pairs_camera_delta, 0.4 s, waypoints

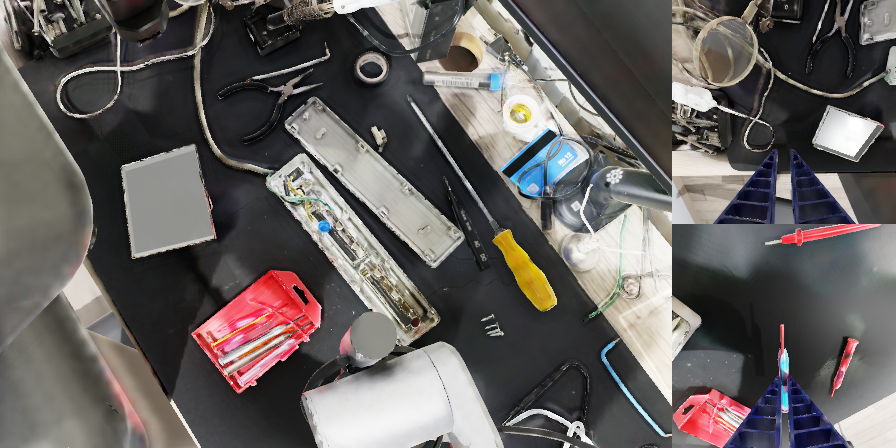R 19 211 873, -2 26 97, -10 96 -26, 8. L -217 -208 878, 0 25 97, 57 79 -21, 15. Camera 951, 0 -25 -97

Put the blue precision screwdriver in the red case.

R: position x=-92 y=-80 z=+20 rotation rx=+0.3 ry=-6.3 rz=-24.0 grip=-8 | L: position x=+0 y=+0 z=+0 grip=-1
